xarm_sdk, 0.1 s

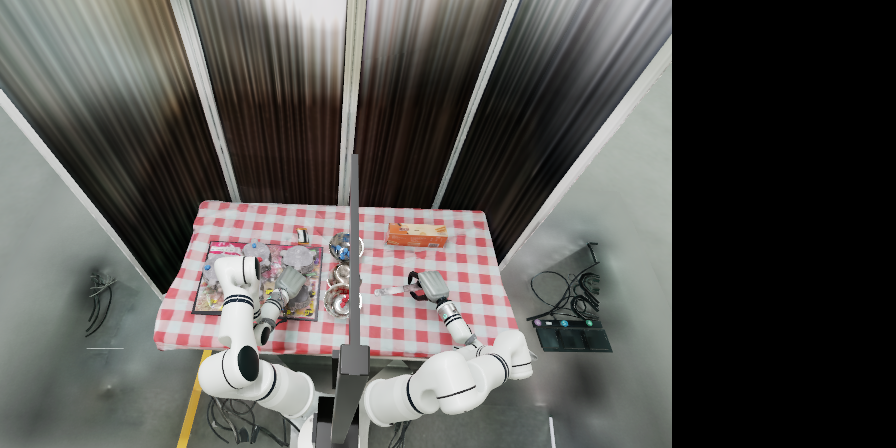R 415 -227 75, 7 74 -67, 89 26 37, 24, tips -22 99 110, -39 120 136, -35 88 77, -47 85 61, -66 89 51. L 372 181 62, 0 0 -100, 89 -46 0, 97, tips 9 74 136, 22 157 141, 29 86 94, 42 85 73, 60 88 60. Camera -195 20 1352, 56 2 -83, 7 -100 2
right.set_servo_cartesian([414.7, -227.2, 74.6, 150.8, -40.0, 125.8])
right.set_gripper_position(194)
right.move_thumb(-21.8, 99.4, 109.9)
right.move_index(-38.9, 120.0, 135.7)
right.move_middle(-34.8, 87.9, 76.9)
right.move_ring(-47.3, 84.8, 61.4)
right.move_little(-66.1, 89.4, 50.6)
left.set_servo_cartesian([372.1, 180.6, 61.8, 180.0, 0.2, 62.9])
left.set_gripper_position(796)
left.move_thumb(8.8, 73.7, 135.9)
left.move_index(21.6, 156.7, 141.1)
left.move_middle(28.8, 85.8, 94.3)
left.move_ring(41.7, 85.3, 72.7)
left.move_little(59.6, 88.2, 60.4)

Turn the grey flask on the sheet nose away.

right.set_servo_cartesian([414.7, -227.0, 74.6, 150.8, -39.9, 125.8])
right.set_gripper_position(0)
right.move_thumb(-22.0, 99.0, 110.7)
right.move_index(-38.9, 119.9, 135.6)
left.set_servo_cartesian([371.2, 181.2, 67.1, 180.4, 0.2, 62.8])
left.set_gripper_position(850)
left.move_thumb(8.8, 74.1, 135.7)
left.move_index(21.7, 156.4, 141.2)
